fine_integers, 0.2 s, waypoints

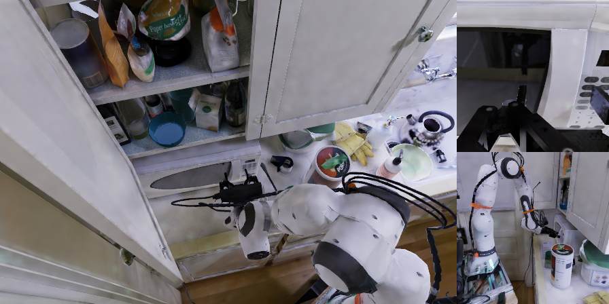R 589 -34 168, 83 -45 -35, -47 -88 0, 67. Camera 223 304 1314, 35 -29 -89, -64 -77 0
58850,-3379,16825,22992,-5744,15978,6742

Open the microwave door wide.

59489,-3578,16841,22915,-5838,16067,6723
